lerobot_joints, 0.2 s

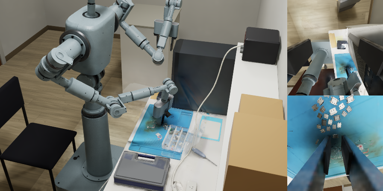R joints 142 -115 -125 -43 16 97 60, 373 86 5, -12 3 -99, -31 -95 0, 18. L joints 27 103 48 120 -103 138 -1, 267 484 313, -3 -2 -100, 100 -3 -3, 88. Camera 836 -1473 1315, -28 77 -56, 94 34 0
{"right_j1.pos": 142.1, "right_j2.pos": -114.7, "right_j3.pos": -124.8, "right_j4.pos": -43.1, "right_j5.pos": 16.4, "right_j6.pos": 97.1, "right_j7.pos": 59.8, "right_grip.pos": 20, "left_j1.pos": 26.7, "left_j2.pos": 103.1, "left_j3.pos": 48.3, "left_j4.pos": 119.5, "left_j5.pos": -103.5, "left_j6.pos": 138.4, "left_j7.pos": -0.8, "left_grip.pos": 100}

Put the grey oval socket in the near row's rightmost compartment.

{"right_j1.pos": 143.1, "right_j2.pos": -114.1, "right_j3.pos": -127.7, "right_j4.pos": -42.7, "right_j5.pos": 19.6, "right_j6.pos": 96.7, "right_j7.pos": 60.9, "right_grip.pos": 21, "left_j1.pos": 26.7, "left_j2.pos": 103.1, "left_j3.pos": 48.3, "left_j4.pos": 119.5, "left_j5.pos": -103.5, "left_j6.pos": 138.4, "left_j7.pos": -0.8, "left_grip.pos": 100}
